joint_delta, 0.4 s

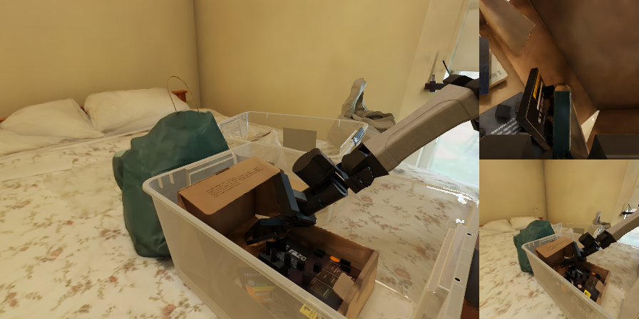R joints 42 125 82 -4 12 -30, 427 308 12, 63 29 -72, 75 -47 47, 17. Camera 107 766 449, 67 -61 -42, -67 -74 0

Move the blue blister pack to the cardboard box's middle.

R497459525447493495496
